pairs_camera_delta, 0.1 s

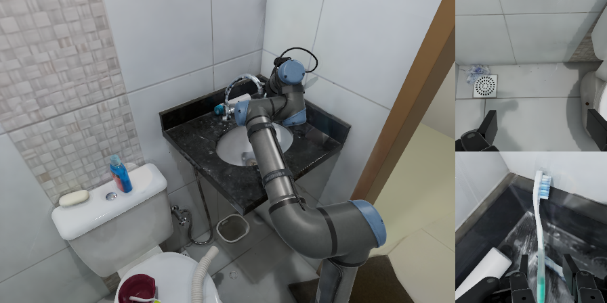R 163 -232 1175, -9 2 100, 93 37 8, 36. L -585 439 656, -29 39 87, 80 -40 45, 87. Camera 701, 1 -74 -68

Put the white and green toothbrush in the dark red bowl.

R: position x=-3 y=+1 z=+14 rotation rx=+0.0 ry=-0.3 rz=-0.1 grip=-8 | L: grip=+1
